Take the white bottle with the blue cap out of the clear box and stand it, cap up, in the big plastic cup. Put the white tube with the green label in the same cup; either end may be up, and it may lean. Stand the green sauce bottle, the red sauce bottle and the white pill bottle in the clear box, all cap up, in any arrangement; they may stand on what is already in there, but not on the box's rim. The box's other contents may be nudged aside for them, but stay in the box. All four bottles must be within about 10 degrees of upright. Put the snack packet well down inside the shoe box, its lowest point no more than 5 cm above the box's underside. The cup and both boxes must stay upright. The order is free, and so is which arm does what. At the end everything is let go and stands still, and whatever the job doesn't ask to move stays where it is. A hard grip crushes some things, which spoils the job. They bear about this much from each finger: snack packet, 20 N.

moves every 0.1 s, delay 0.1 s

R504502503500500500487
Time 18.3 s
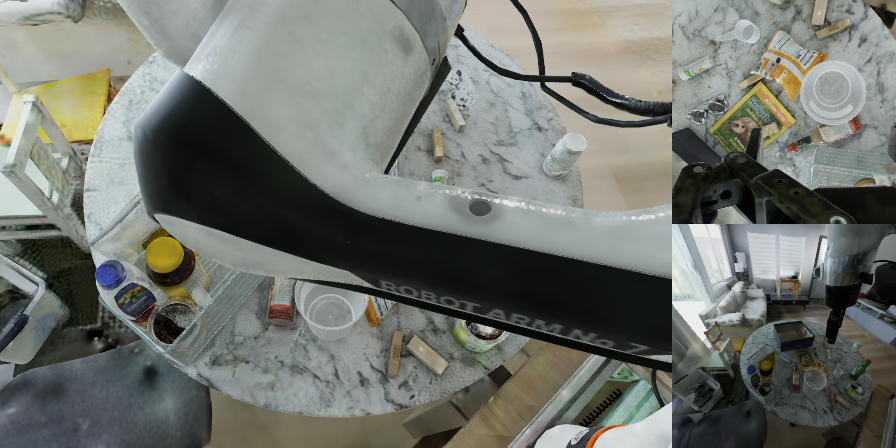C562 R500613316528596507449520416087e586543253

R509505506500500500487
R521511515500500501489
R533517524
R549524535500500503500
R561528541500500504500
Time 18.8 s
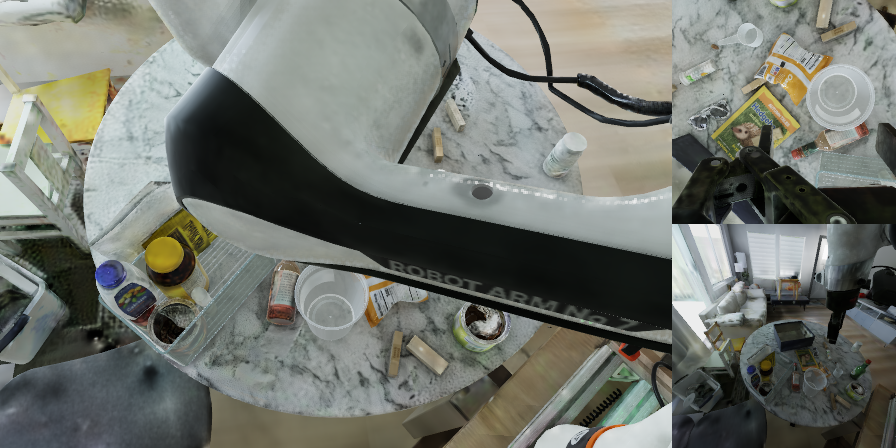C562 R504617320528596505449519416074e587543253

R570531544501500505500
R573532544501499506500
R573532543502499506500
R572532542502499506500
R571533542502499506500
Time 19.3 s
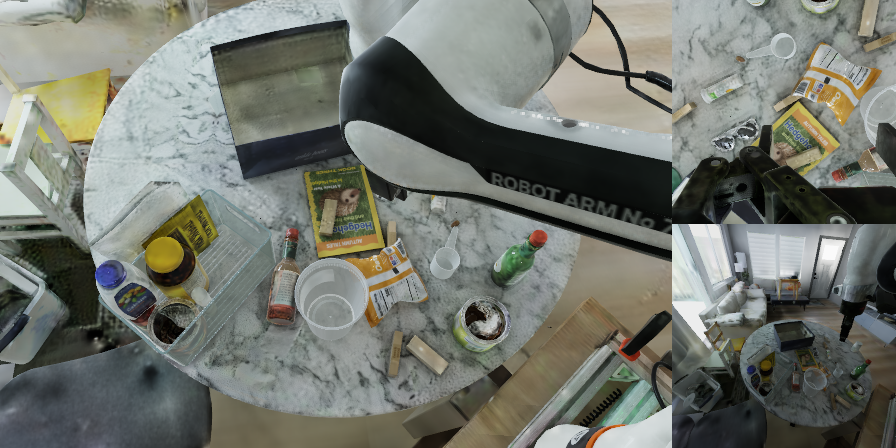C562 R528629337522597502445515417074e595542249

R570533542502499506500
R570533542501499505500
R569533543501499505500
R568533544501499505500
R567533546501499505500
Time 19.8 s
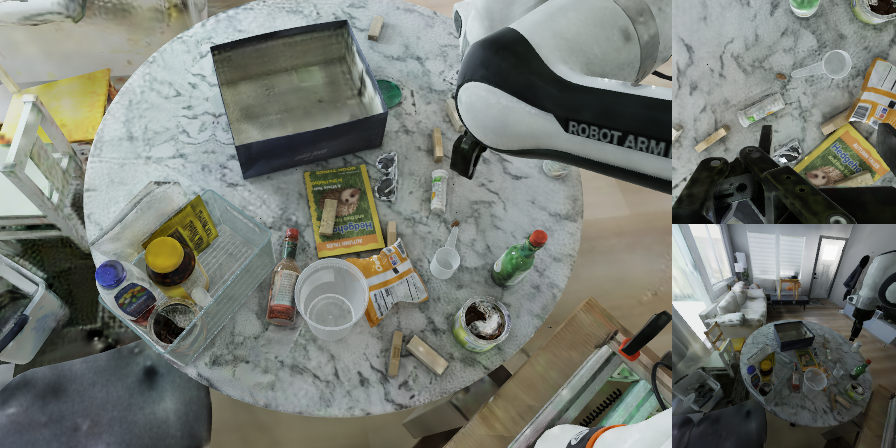C562 R554642352515599502443510418074e599543250

R567535547501499504500
R566536548500499504500
R565536549500499504500
R564537550499499505500
R562535552499500505500
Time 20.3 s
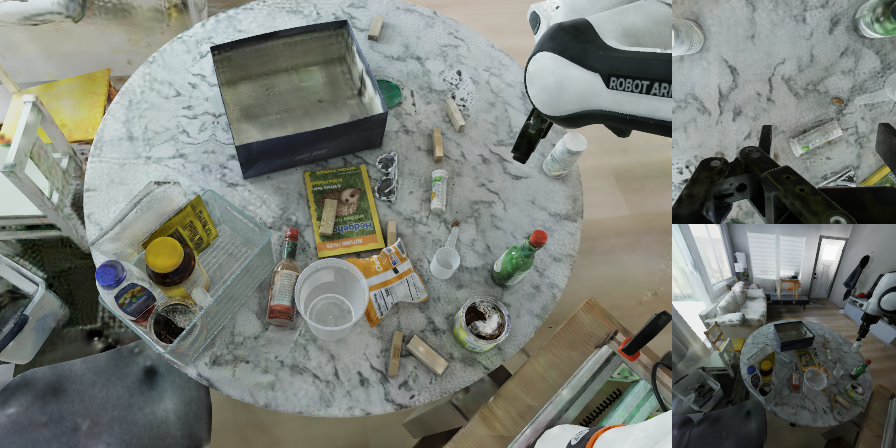C562 R580655367509600502442506419074e598543259

R563535554499500505500
R561534555499500504500
R560533555500500503500
R554530551500499502500
R548527547500499502500
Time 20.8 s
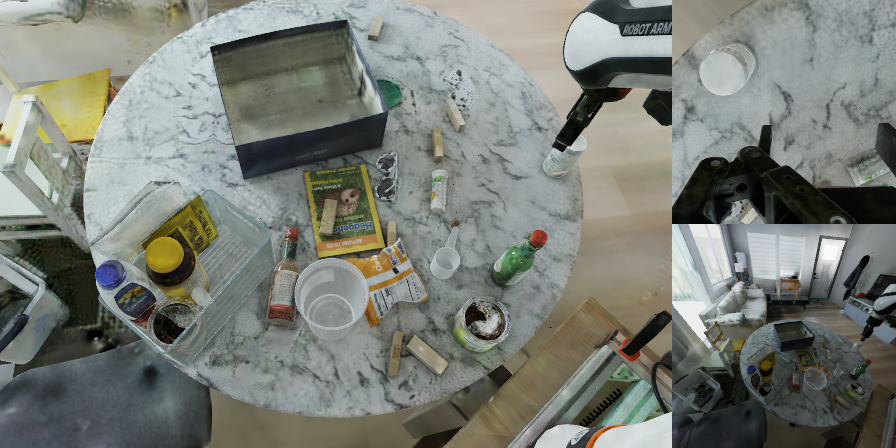C562 R603667382502600500441501420074e593546276

R539522540
R533518536
R524512528
R516508522
R509503516
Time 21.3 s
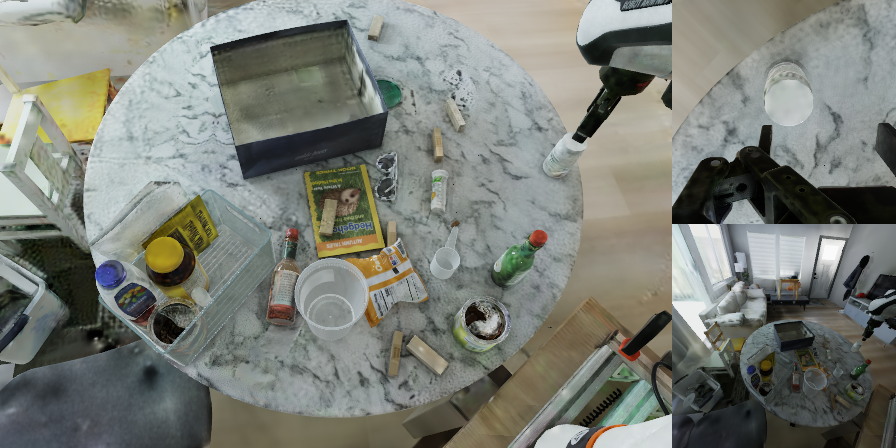C562 R616675392501600499441500420074e590552290

R504500512
R502498510
R501498508
R501498507
R501499505
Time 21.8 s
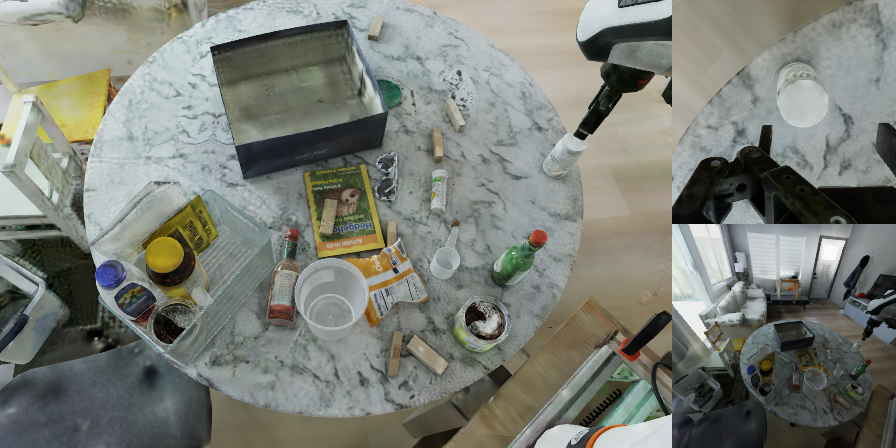C562 R618676395502600500441501419074e590554293

R501500503
hold
hold
hold
hold
